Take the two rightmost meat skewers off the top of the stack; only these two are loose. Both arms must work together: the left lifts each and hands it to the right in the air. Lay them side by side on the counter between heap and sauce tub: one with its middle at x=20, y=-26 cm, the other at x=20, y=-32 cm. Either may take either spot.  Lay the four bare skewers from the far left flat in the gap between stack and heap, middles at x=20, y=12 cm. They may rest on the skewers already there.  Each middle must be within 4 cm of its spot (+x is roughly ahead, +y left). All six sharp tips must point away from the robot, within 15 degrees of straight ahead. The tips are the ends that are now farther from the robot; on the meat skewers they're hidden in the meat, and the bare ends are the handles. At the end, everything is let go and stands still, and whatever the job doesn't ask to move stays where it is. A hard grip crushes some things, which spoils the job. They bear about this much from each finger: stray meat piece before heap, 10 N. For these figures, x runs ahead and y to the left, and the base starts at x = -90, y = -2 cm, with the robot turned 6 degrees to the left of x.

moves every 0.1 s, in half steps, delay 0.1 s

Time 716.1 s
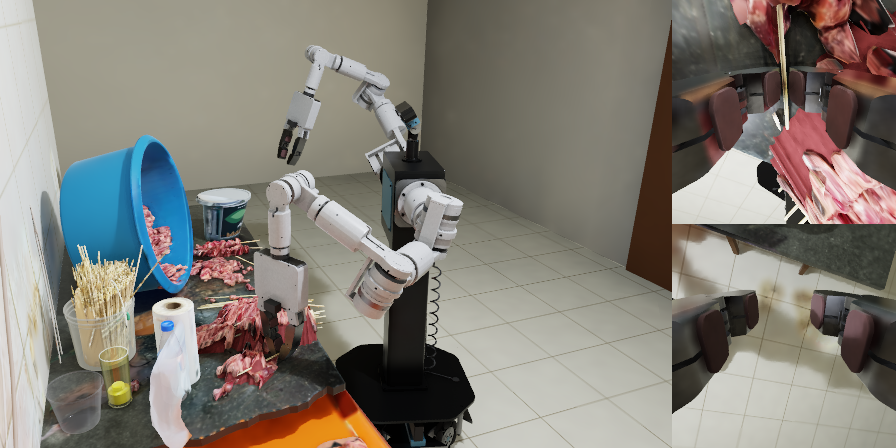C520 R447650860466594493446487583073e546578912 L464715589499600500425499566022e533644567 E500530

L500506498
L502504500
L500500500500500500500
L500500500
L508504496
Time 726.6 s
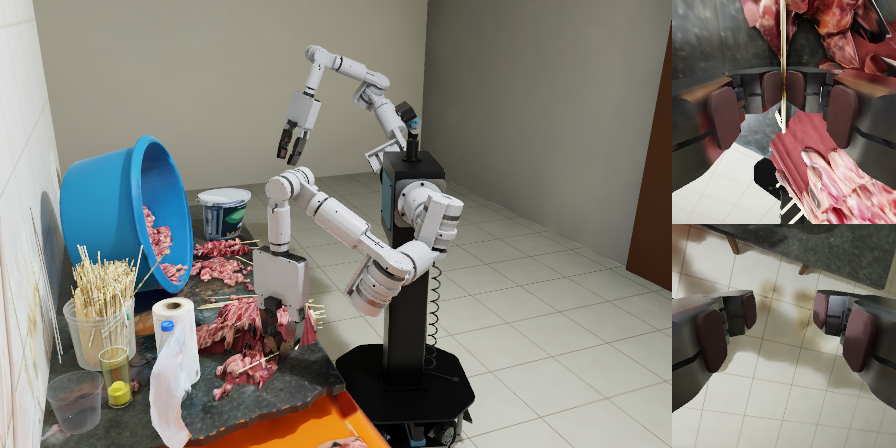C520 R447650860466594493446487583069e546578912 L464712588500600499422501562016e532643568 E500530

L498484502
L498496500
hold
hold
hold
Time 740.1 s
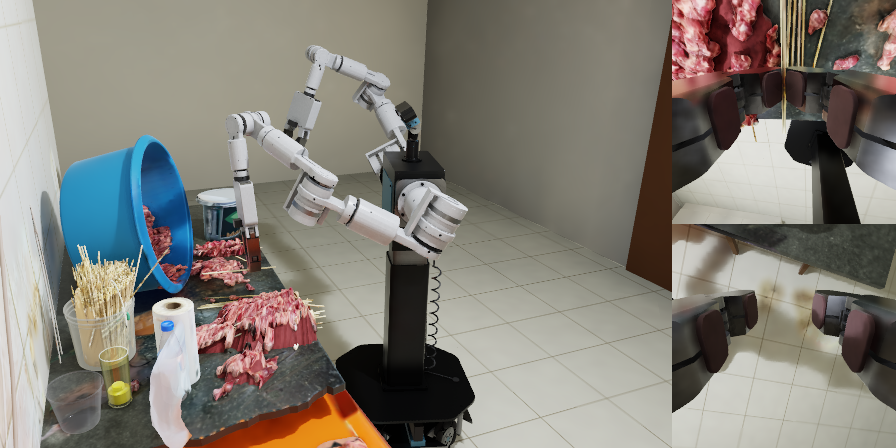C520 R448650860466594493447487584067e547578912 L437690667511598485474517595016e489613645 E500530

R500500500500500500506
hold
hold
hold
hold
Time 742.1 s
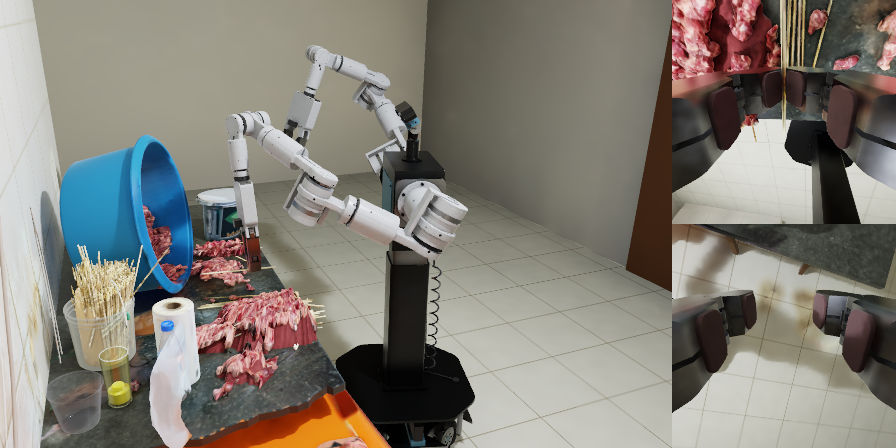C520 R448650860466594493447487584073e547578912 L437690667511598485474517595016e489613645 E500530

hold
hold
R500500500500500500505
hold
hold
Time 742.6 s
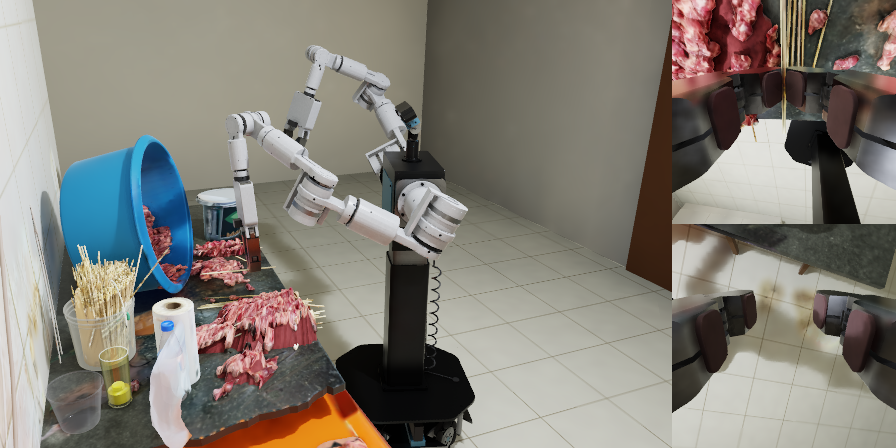C520 R448650860466594493447487584068e547578912 L437690667511598485474517595016e489613645 E500530

hold
hold
hold
hold
R500500500500500500505
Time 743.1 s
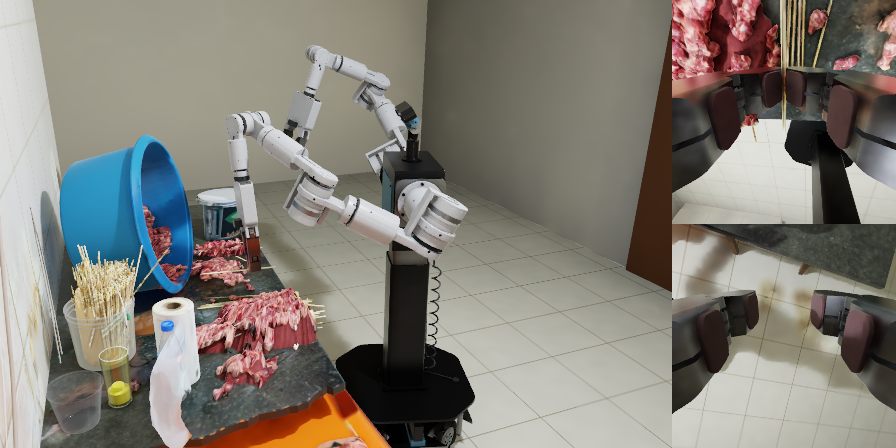C520 R448650860466594493447487584072e547578912 L437690667511598485474517595016e489613645 E500530

hold
hold
hold
R500500500500500500505
hold
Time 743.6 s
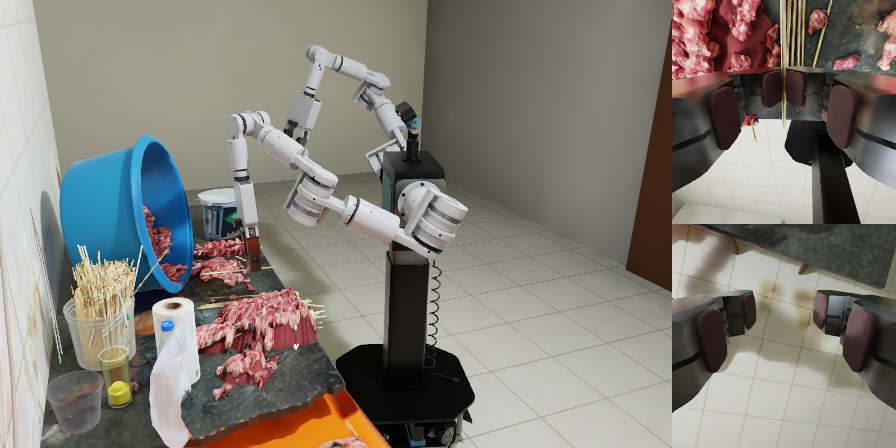C520 R448650860466594493447487584072e547578912 L437690667511598485474517595016e489613645 E500530

hold
hold
R500500500500500500505
hold
hold
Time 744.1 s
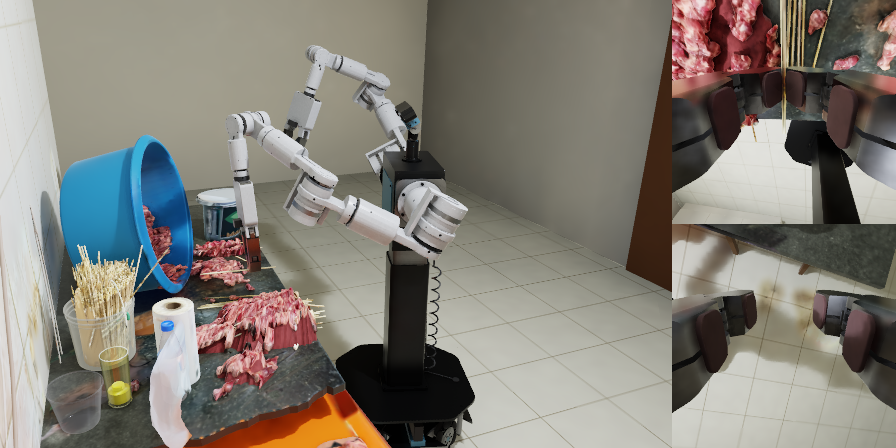C520 R448650860466594493447487584068e547578912 L437690667511598485474517595016e489613645 E500530

hold
hold
hold
hold
R500500500500500500505
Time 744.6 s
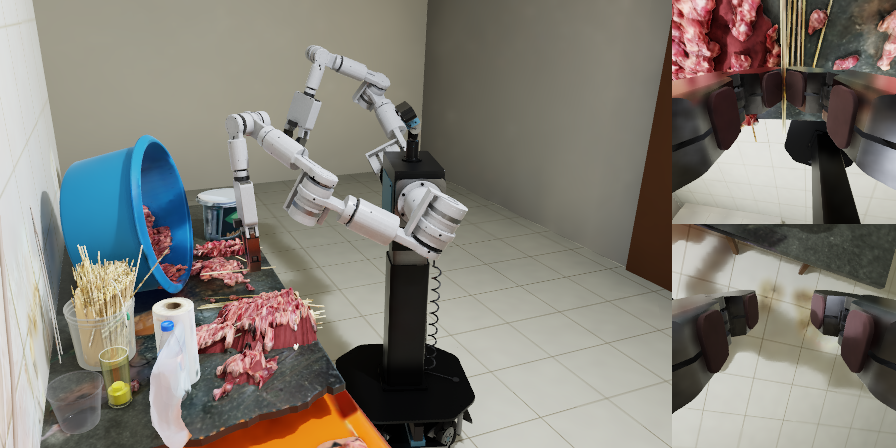C520 R448650860466594493447487584073e547578912 L437690667511598485474517595016e489613645 E500530

hold
hold
hold
R500500500500500500506
hold
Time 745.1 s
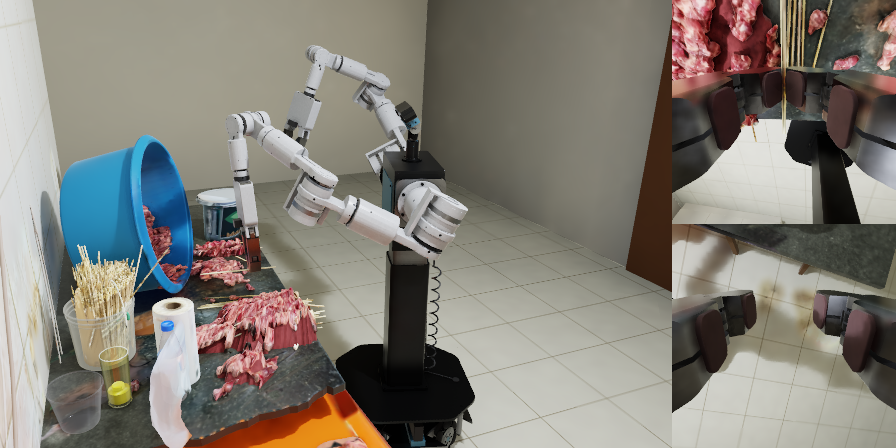C520 R448650860466594493447487584073e547578912 L437690667511598485474517595016e489613645 E500530

hold
hold
hold
hold
hold
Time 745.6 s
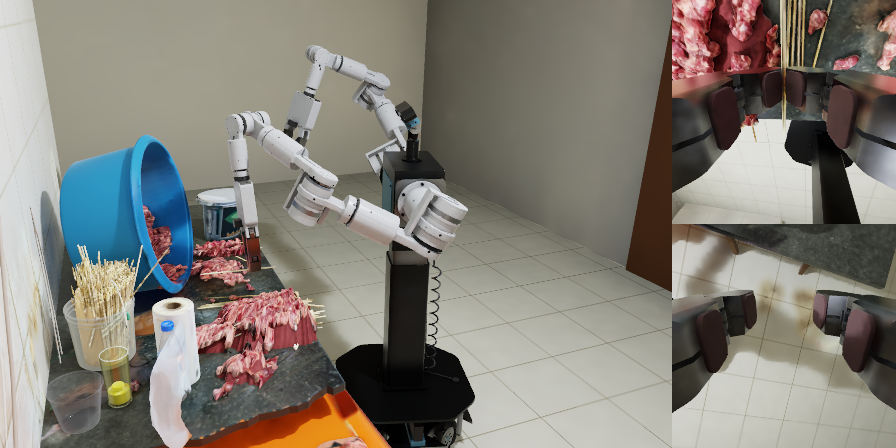C520 R448650860466594493447487584068e547578912 L437690667511598485474517595016e489613645 E500530

hold
hold
hold
hold
hold
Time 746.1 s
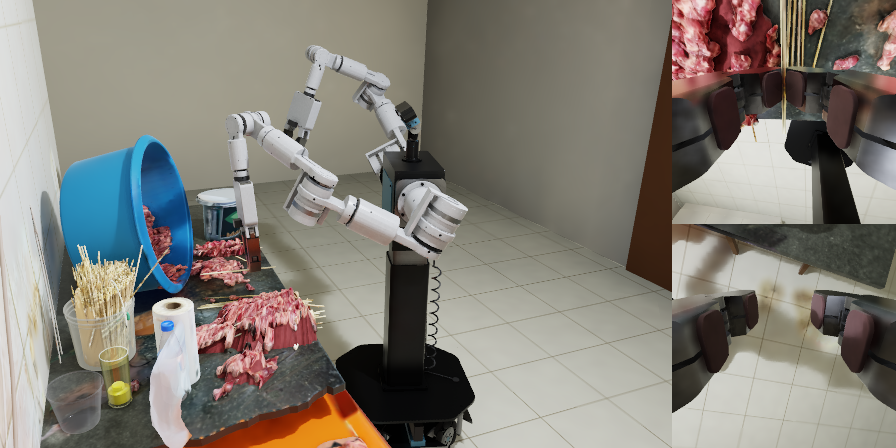C520 R448650860466594493447487584072e547578912 L437690667511598485474517595016e489613645 E500530

hold
hold
L494548504504500494500e490524501
R500500500500500500505 L489638511509500486500e474570492
L493658512509498485500e475580488
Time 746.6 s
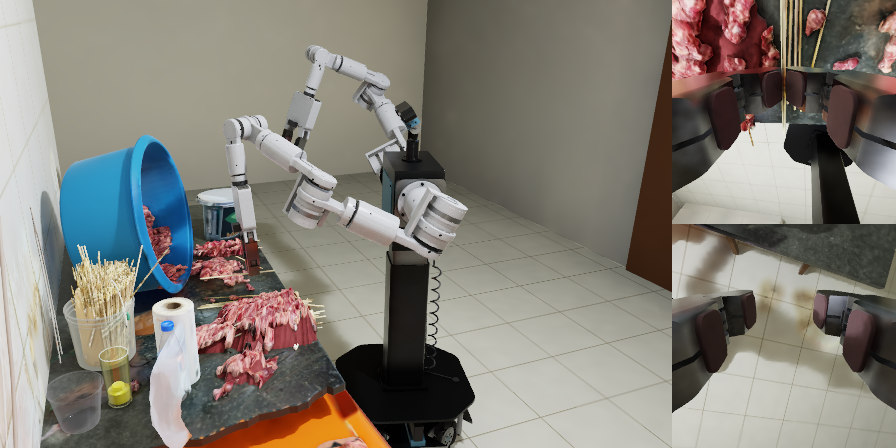C520 R448650860466594493447487583073e547578912 L435703668514598489475515596016e488617644 E500530

L502584502505498490500e486544493
L504520498
hold
hold
hold
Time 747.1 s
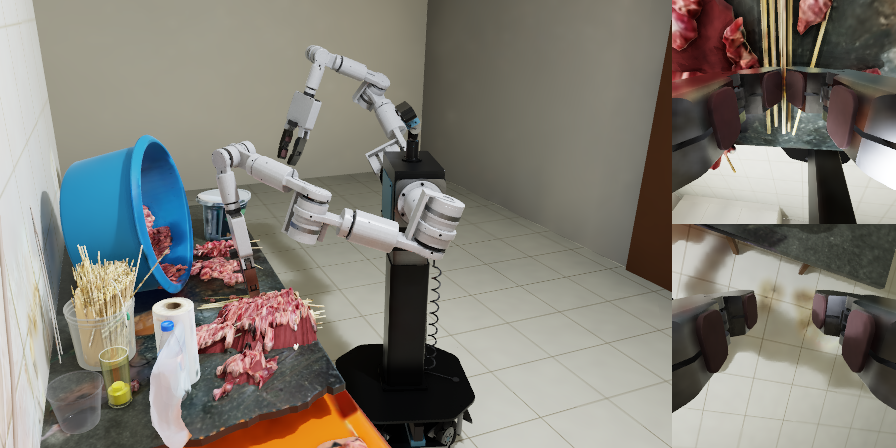C520 R448650860466594493447487583067e547578912 L435714669519598491475514596016e485625644 E500530

R500500500500500500505
hold
hold
hold
R500500500500500500506
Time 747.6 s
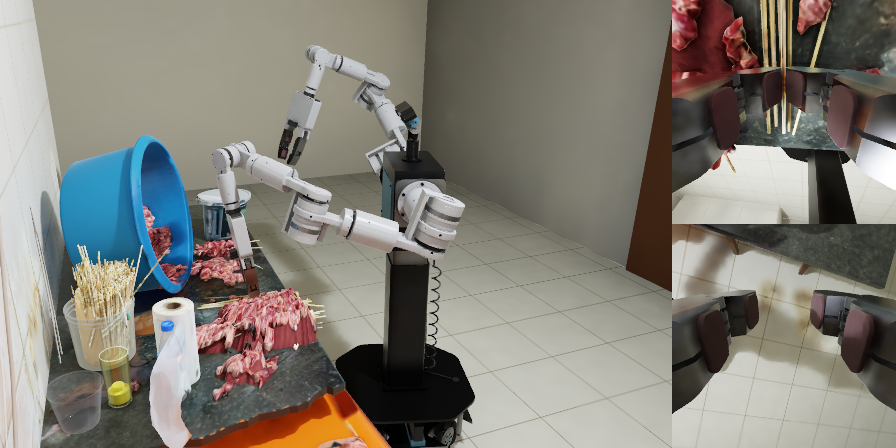C520 R448650860466594493447487583072e547578912 L435714669519598491475514596016e485625644 E500530

hold
hold
hold
hold
hold
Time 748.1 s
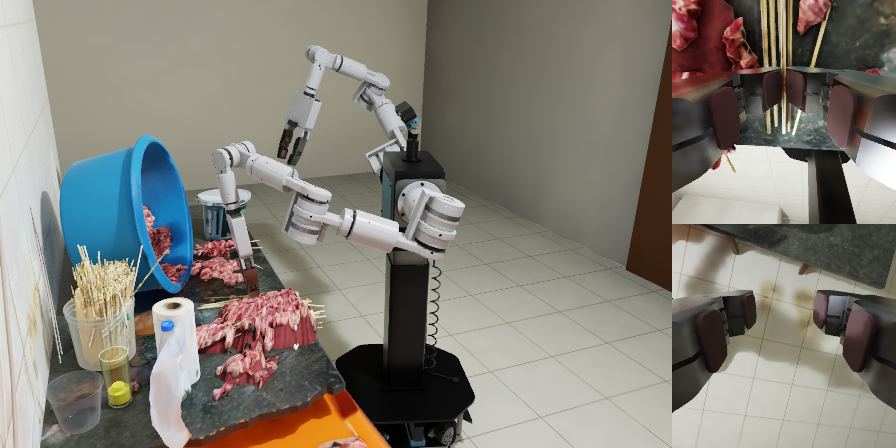C520 R448650860466594493447487583071e547578912 L435714669519598491475514596016e485625643 E500530

hold
R500500500500500500505 L500500500500500500510
L500500500500500500510
hold
hold
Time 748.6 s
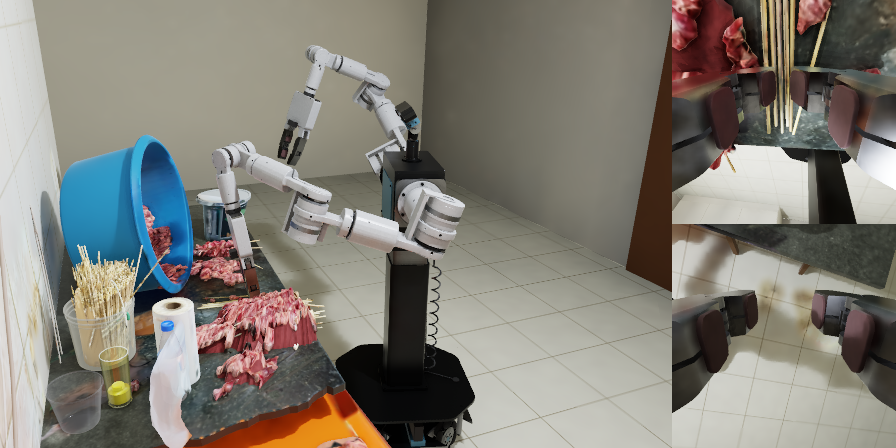C520 R448650860466594493447487583067e547578912 L435714669519598491475514596024e485625643 E500530

R500500500500500500506
hold
hold
hold
hold
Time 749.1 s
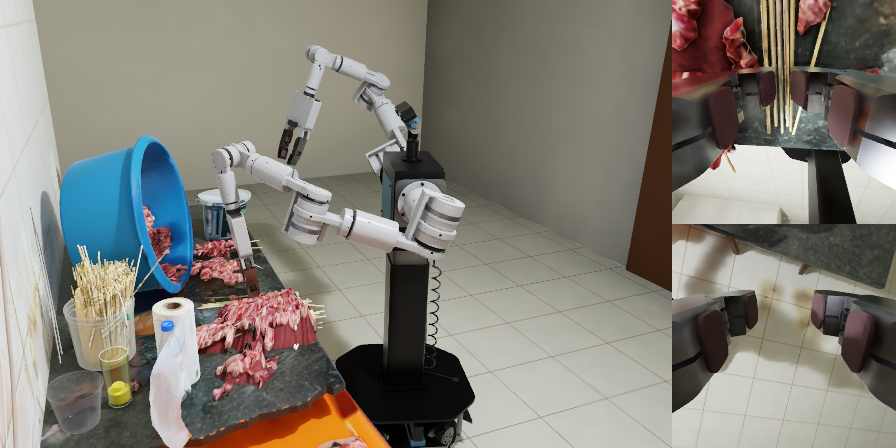C520 R448650860466594493447487583073e547578912 L435714669519598491475514596024e485625643 E500530

hold
hold
hold
hold
hold
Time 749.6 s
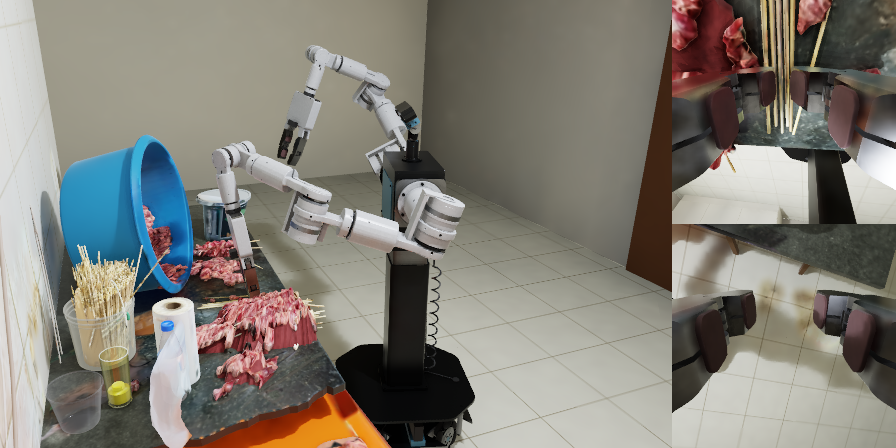C520 R448650860466594493447487583071e547578912 L435714669519598491475514596024e485625643 E500530

hold
R500500500500500500505
hold
hold
hold
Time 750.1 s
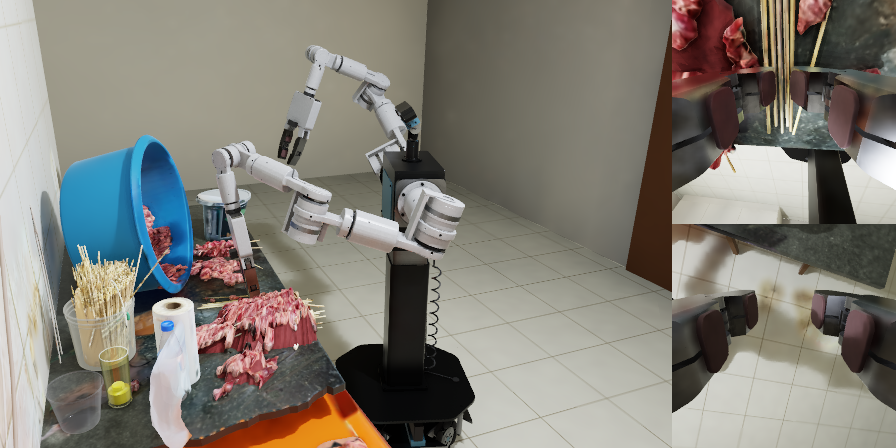C520 R448650860466594493447487583068e547578912 L435714669519598491475514596024e485625643 E500530

R500500500500500500505
hold
hold
hold
hold
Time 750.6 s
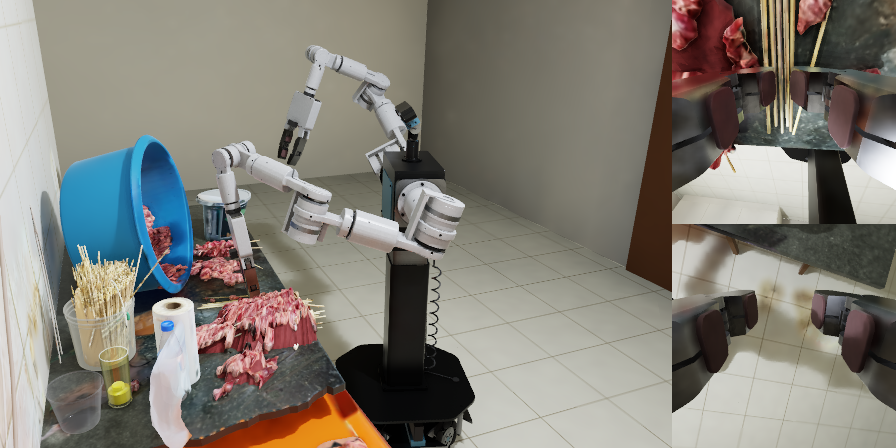C520 R448650860466594493447487583072e547578912 L435714669519598491475514596024e485625643 E500530

hold
hold
R500500500500500500505
hold
hold
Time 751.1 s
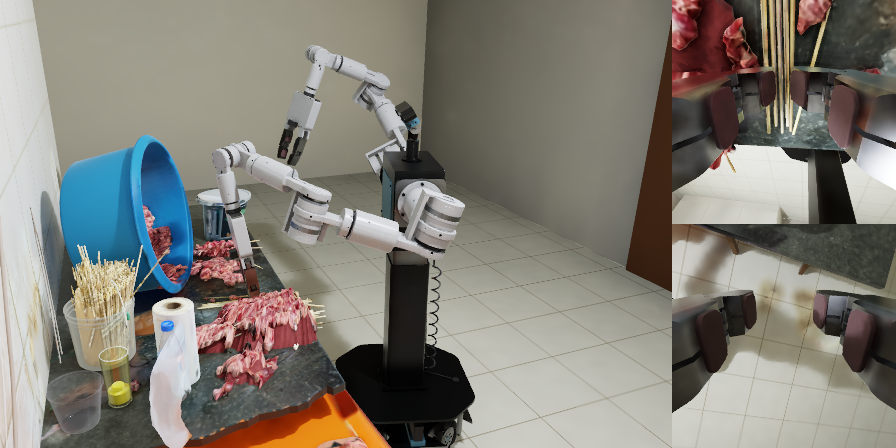C520 R448650860466594493447487583069e547578912 L435714669519598491475514596024e485625643 E500530

hold
R500500500500500500506
hold
hold
hold
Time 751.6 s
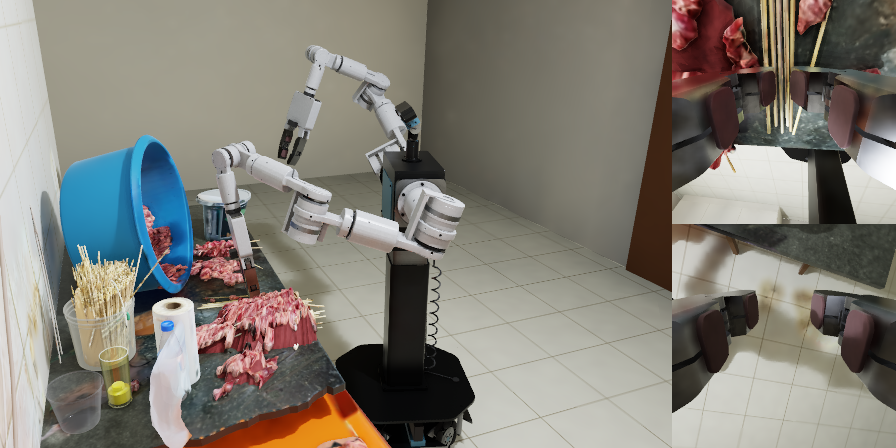C520 R448650860466594493447487583071e547578912 L435714669519598491475514596024e485625643 E500530

hold
hold
hold
R500500500500500500505
hold
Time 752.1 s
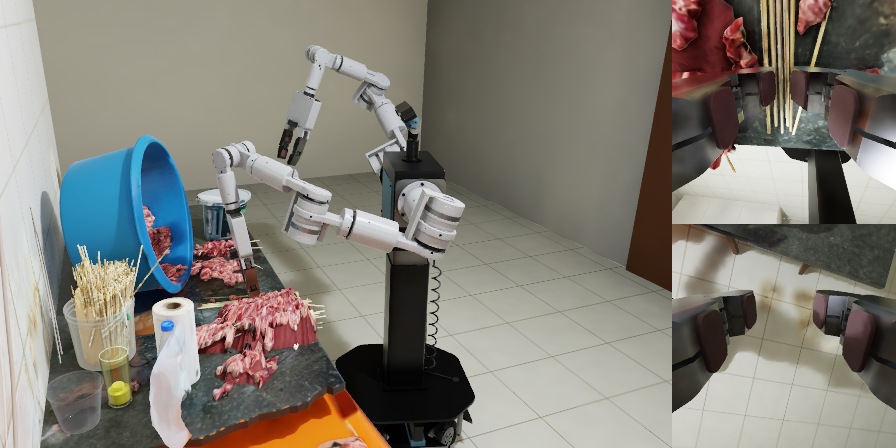C520 R448650860466594493447487583072e547578912 L435714669519598491475514596024e485625643 E500530

hold
hold
R500500500500500500506
L500494500
L500490500
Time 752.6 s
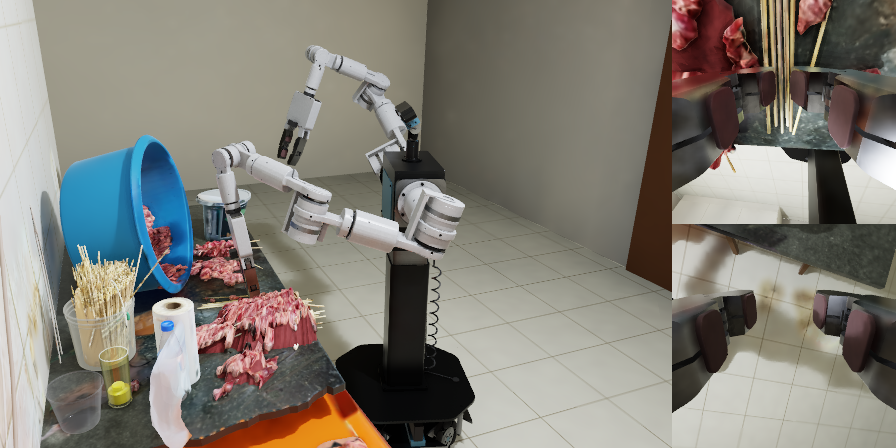C520 R448650860466594493447487583068e547578912 L435714669519598491475514596025e485624643 E500530

L500482502500500502507
L498474502502500504508
L498470504502500506500
L498470502502500506500
R500500500500500500505 L500472502502502504500
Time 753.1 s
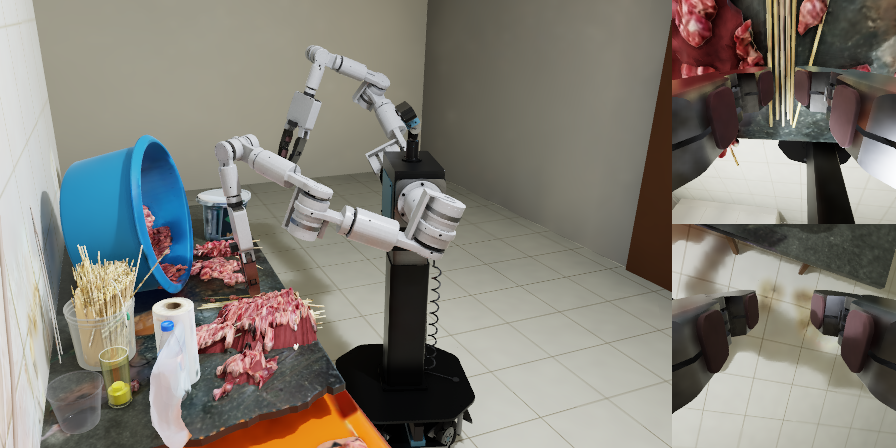C520 R448650860466594493447487583072e547578912 L435707669515598491474512596029e486621641 E500530

L500472502502502504500
L498474502502500504500
L498474502502500506540
R500500500500500500506 L500472500502500506540
L500470498504500506540
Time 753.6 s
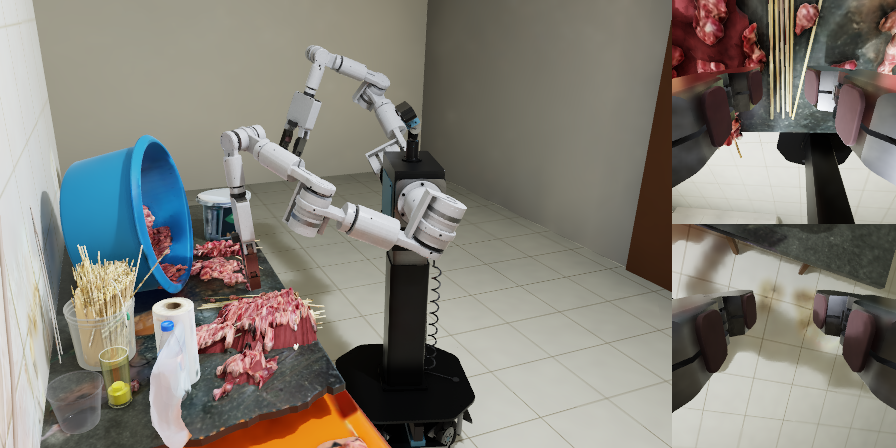C520 R448650860466594493447487583073e547578912 L435701669511599493474510596073e488617637 E500530

L500470500504500506530
L500472500502502506512
L500472500502502506500
L500470500502500506500
L498476500
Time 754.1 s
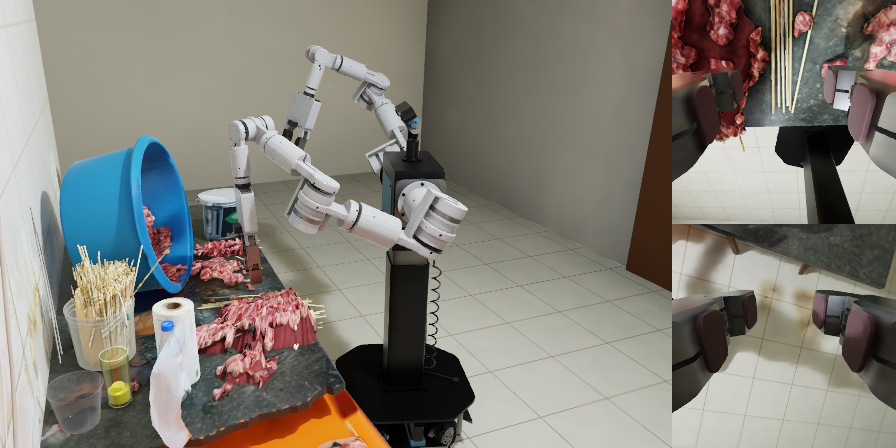C520 R448650860466594493447487583068e547578912 L435693669506600495474506596101e490614632 E500530

R500500500500500500505 L500488500
hold
hold
hold
R500500500500500500505
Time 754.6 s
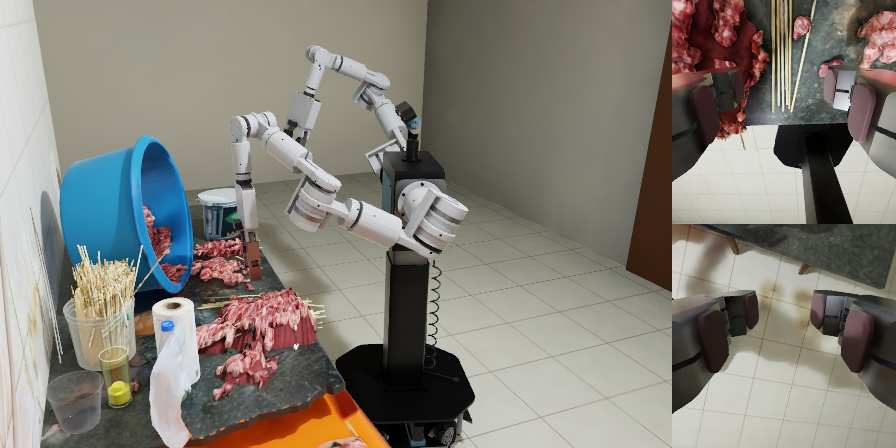C520 R448650860466594493447487583073e547578912 L435692669505600495474506596101e491612631 E500530

hold
hold
hold
R500500500500500500506
hold
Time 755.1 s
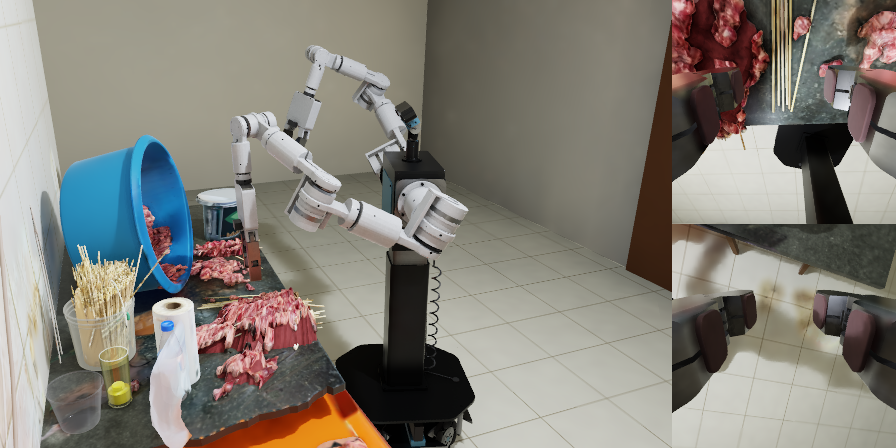C520 R448650860466594493447487583072e547578912 L435691669505600495474506596101e491612631 E500530

hold
hold
hold
hold
hold
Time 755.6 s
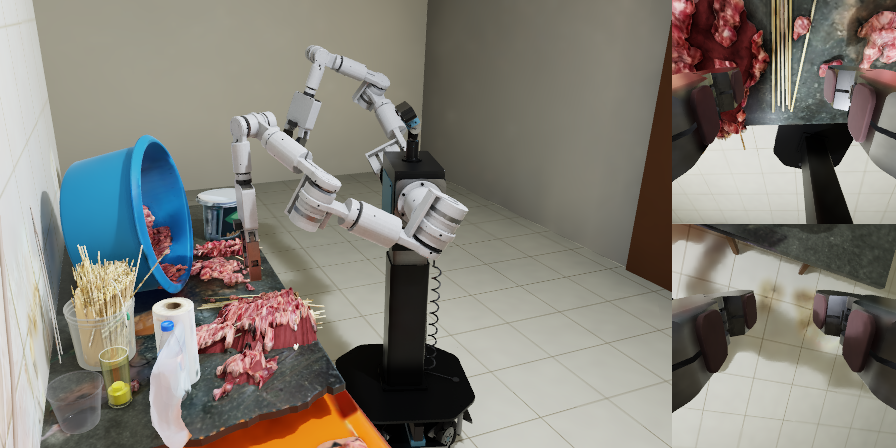C520 R448650860466594493447487583068e547578912 L435691669505600495474506596101e491612631 E500530

hold
hold
hold
hold
R500500500500500500505
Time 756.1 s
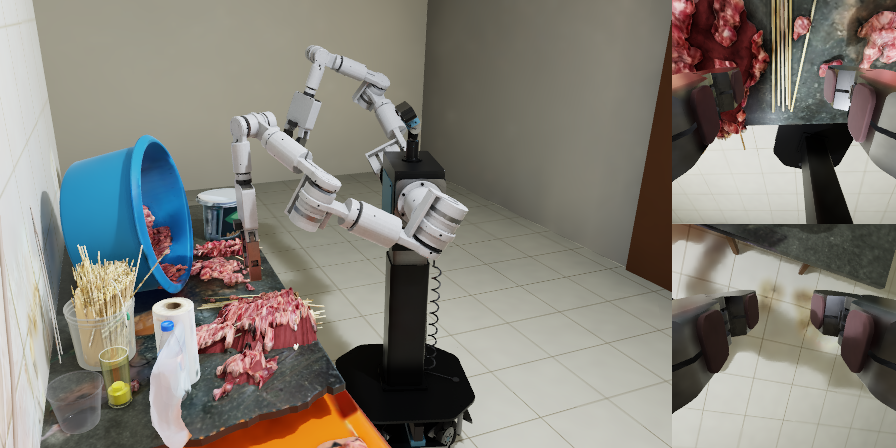C520 R448650860466594493447487583072e547578912 L435691669505600495474506596101e491612631 E500530

hold
hold
hold
R500500500500500500506
hold
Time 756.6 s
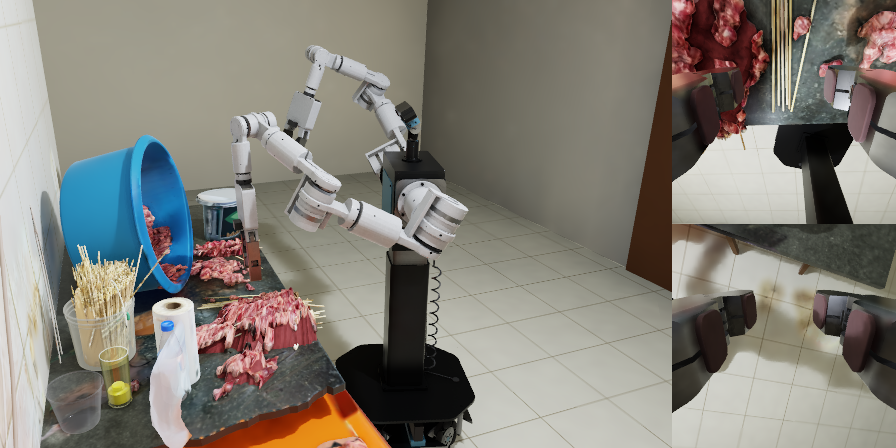C520 R448650860466594493447487583072e547578912 L435691669505600495474506596101e491612631 E500530

hold
hold
hold
hold
hold
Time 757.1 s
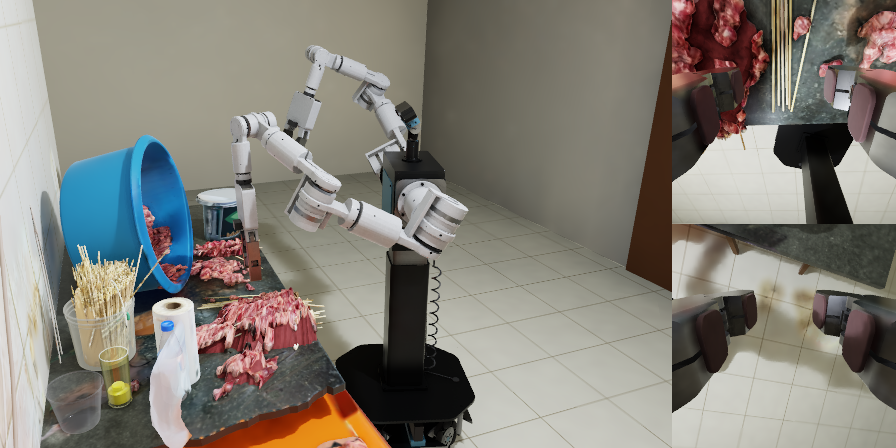C520 R448650860466594493447487583068e547578912 L435691669505600495474506596101e491612631 E500530

hold
hold
hold
hold
R500500500500500500505
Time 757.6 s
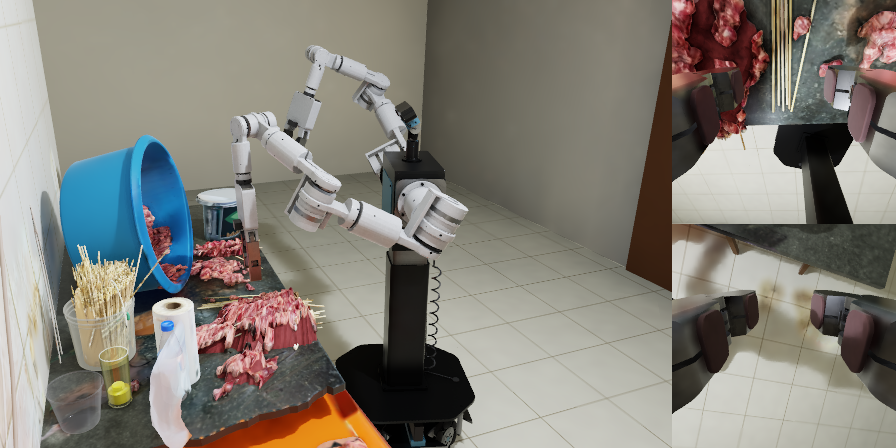C520 R448650860466594493447487583072e547578912 L435691669505600495474506596101e491612631 E500530

hold
hold
hold
R500500500500500500506
hold
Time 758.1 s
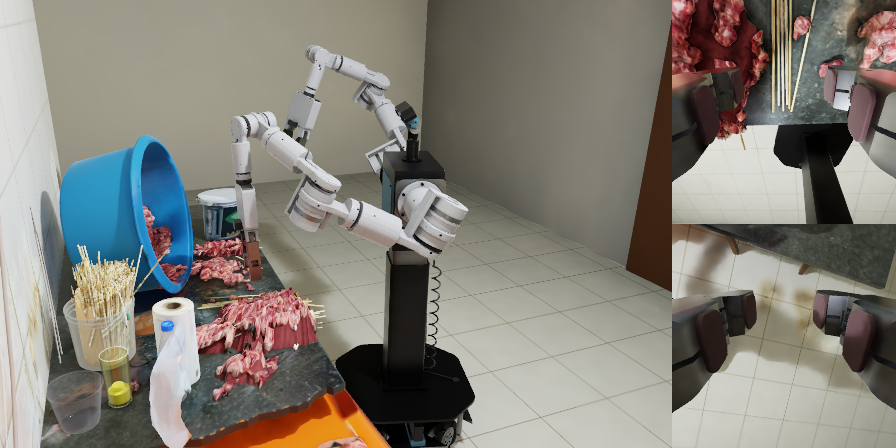C520 R448650860466594493447487583072e547578912 L435691669505600495474506596101e491612631 E500530

hold
hold
hold
hold
hold
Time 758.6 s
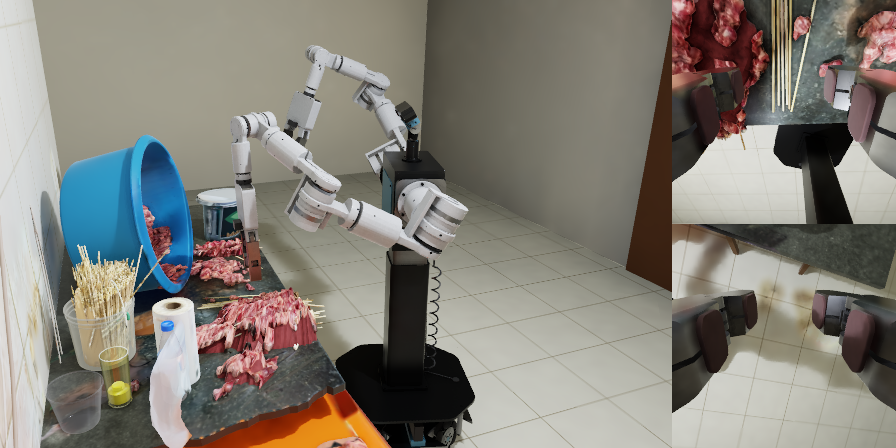C520 R448650860466594493447487583067e547578912 L435691669505600495474506596101e491612631 E500530

R500500500500500500506
hold
hold
hold
hold
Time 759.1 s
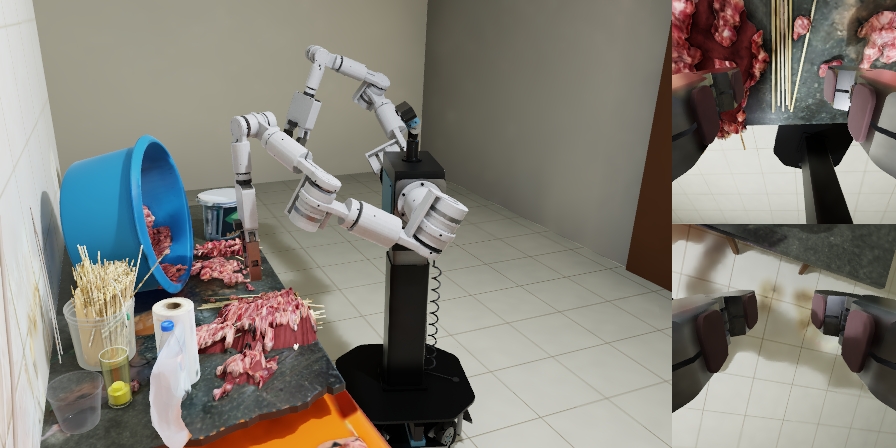C520 R448650860466594493447487583073e547578912 L435691669505600495474506596101e491612631 E500530

hold
hold
hold
hold
hold
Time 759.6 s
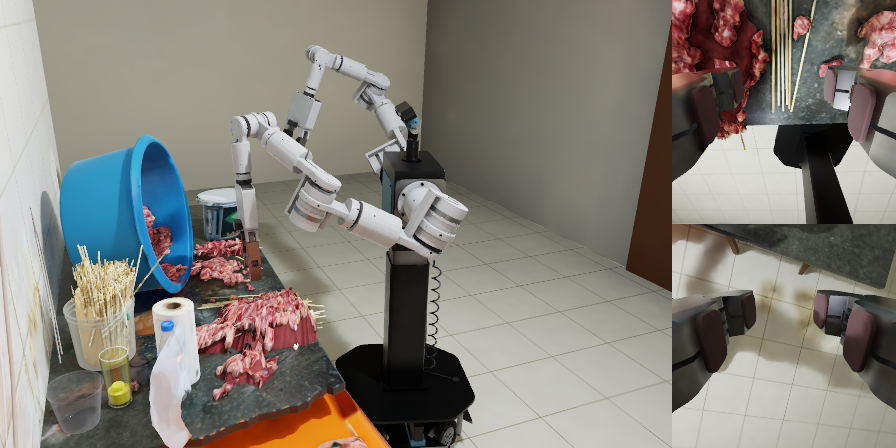C520 R448650860466594493447487583070e547578912 L435691669505600495474506596101e491612631 E500530

hold
R500500500500500500505
hold
L502498498502500500500e503502486
L506492494506502502500e506504464
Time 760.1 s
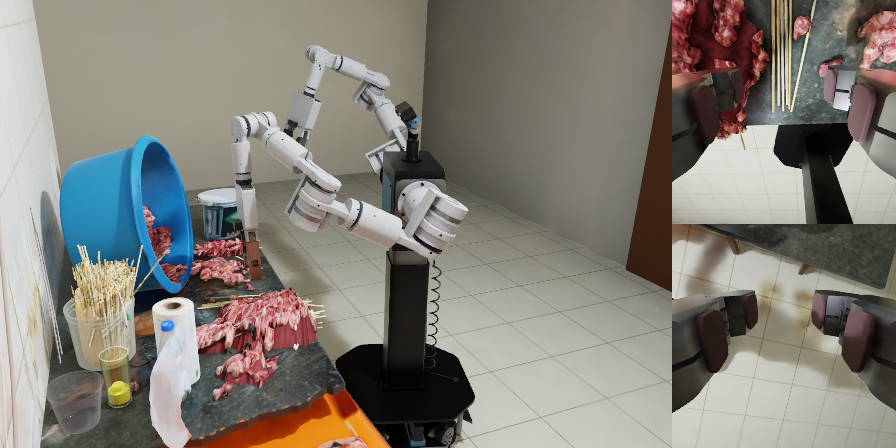C520 R448650860466594493447487583068e547578912 L435691670505600496474505597101e492613628 E500530

R500500500500500500505 L513484487510502505500e514506437
L519474479514502509500e523510411
L524466469517502513500e532518392
L528456462519502517500e545524380
R500500500500500500505 L533448454519500523500e557530377
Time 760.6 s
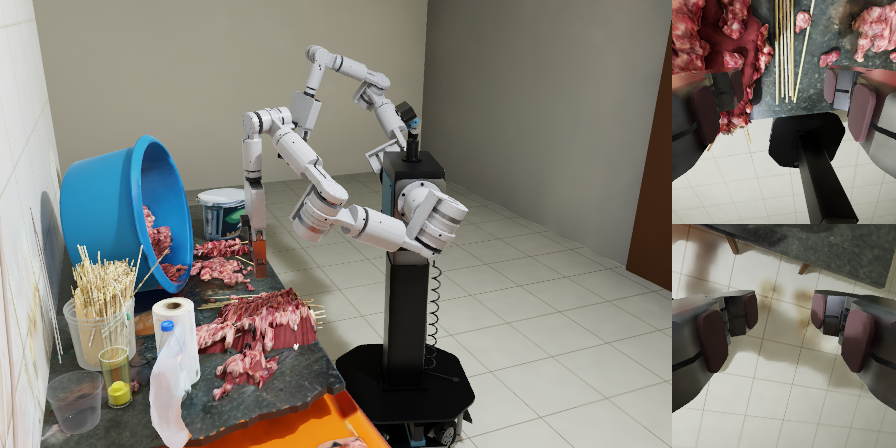C520 R448650860466594493447487584073e547578912 L441684664496600509477491597101e499616608 E500530

L535444444518498527500e567538376
L536444436516496531500e577542382
L536448432512492533500e582546395
L536454432510490533500e581546409
L534460436508490531500e579544424
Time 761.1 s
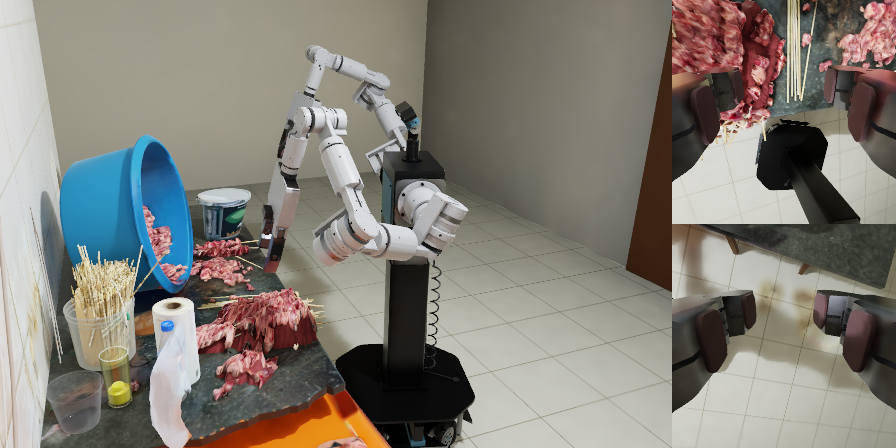C520 R448650860466594493447487584071e547578912 L451669648468592520478471593101e517626581 E500530

L529468444504490526500e568538442
R500500500500500500505 L521478457503492520500e552530461
L512488475501494512500e531518478
L505496490e513506491
hold
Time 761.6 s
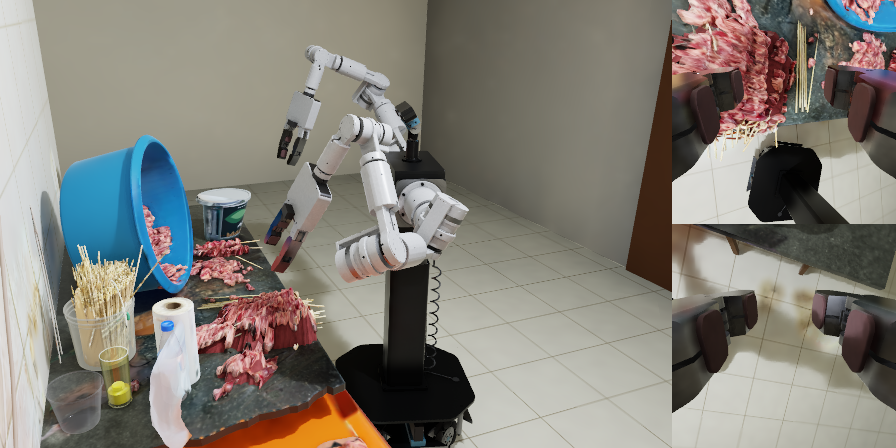C520 R447650860466594493446487583068e546578912 L456665638453586520476466591101e530633570 E500530

R500500500500500500505
hold
hold
hold
R500500500500500500505
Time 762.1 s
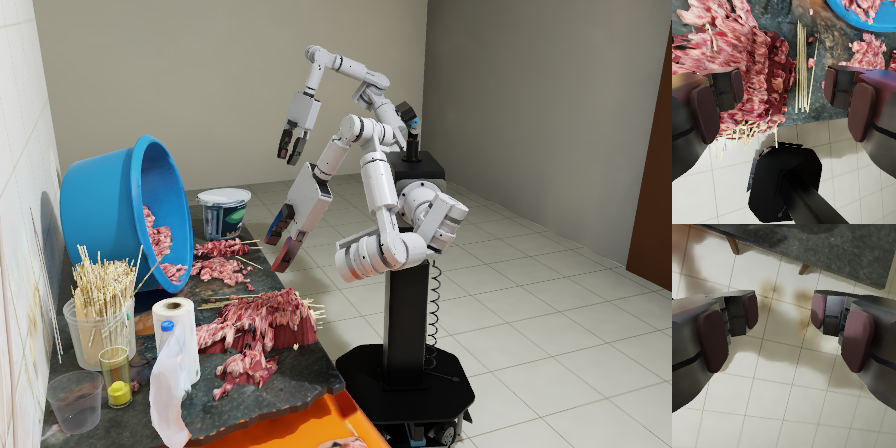C520 R448650860466594493446487583073e546578912 L456665639453586520476466591101e530633570 E500530

hold
hold
hold
hold
hold
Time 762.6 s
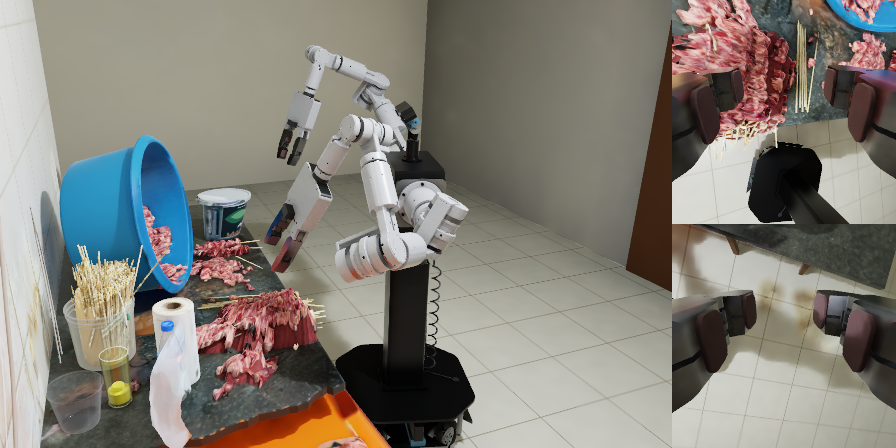C520 R448650860466594493446487583072e546578912 L456665639453586520476466591101e530633570 E500530

hold
hold
hold
hold
hold
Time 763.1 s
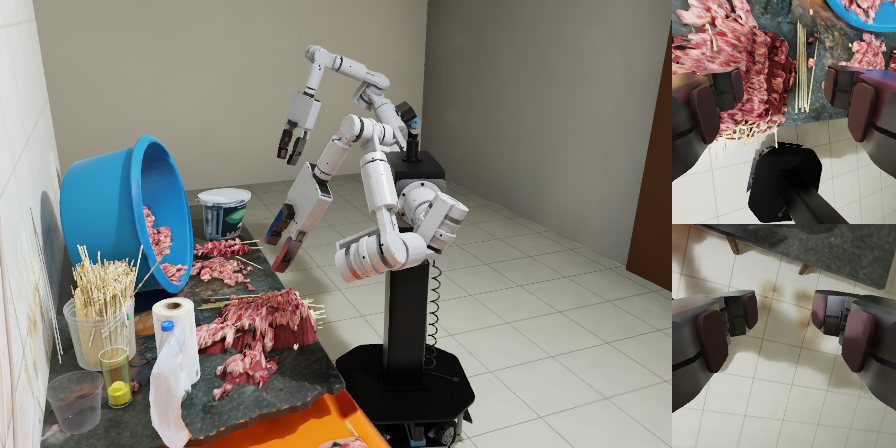C520 R448650860466594493446487583067e546578912 L456665639453586520476466591101e530633570 E500530

R500500500500500500505
hold
hold
hold
R500500500500500500505
